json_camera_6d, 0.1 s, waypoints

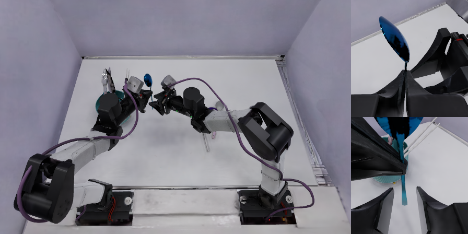R -90 -71 844, -89 -36 28, 46 -77 45, 35. L -101 -96 796, 60 -67 43, 80 52 -29, 3. Camera 857, 0 -50 -87
{"right": {"position": [-0.090, -0.071, 0.844], "rotation": [-0.056, -0.526, -0.849, 0.459, -0.769, 0.446], "gripper": 0.035}, "left": {"position": [-0.101, -0.096, 0.796], "rotation": [0.030, -0.523, -0.852, 0.801, 0.522, -0.293], "gripper": 0.003}}

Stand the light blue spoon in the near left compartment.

{"right": {"position": [-0.090, -0.069, 0.847], "rotation": [-0.056, -0.528, -0.847, 0.463, -0.766, 0.447], "gripper": 0.036}, "left": {"position": [-0.101, -0.100, 0.792], "rotation": [0.006, -0.505, -0.863, 0.802, 0.518, -0.297], "gripper": 0.001}}
